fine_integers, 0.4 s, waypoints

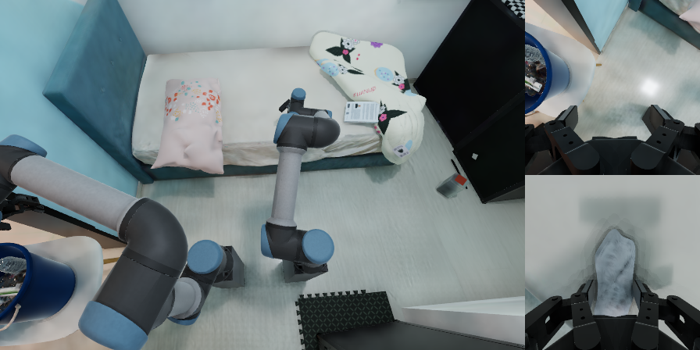R 810 -241 17, 6 7 -100, 70 -71 -1, 47. L 122 694 553, 12 7 -99, 50 -86 0, 85. Camera -149 -3 1231, 46 -3 -89, -8 -100 -1
81020,-24058,1749,-28684,-11728,-1304,4736,12232,69363,55315,-29945,-8092,-2025,8482

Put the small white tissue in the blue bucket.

79785,-22620,2048,-28761,-11547,-1465,4729,12237,69344,55314,-29944,-8116,-2020,8500
